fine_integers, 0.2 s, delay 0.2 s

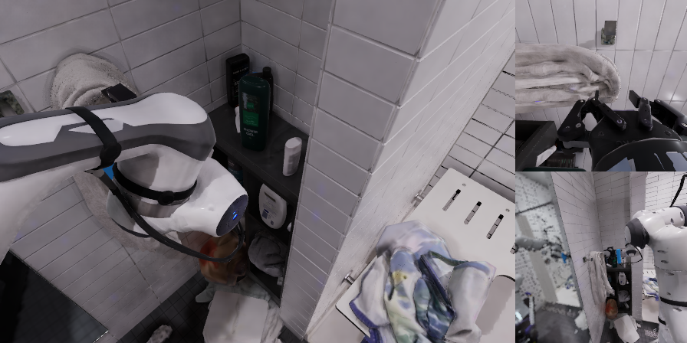R 659 80 425, 54 84 -4, 1 4 100, 72. Camera 241 -296 824, 63 15 -76, 23 -97 0
65934,8012,42476,5566,19385,18599,7170

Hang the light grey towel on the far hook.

62444,5515,43309,5374,19144,19111,8780
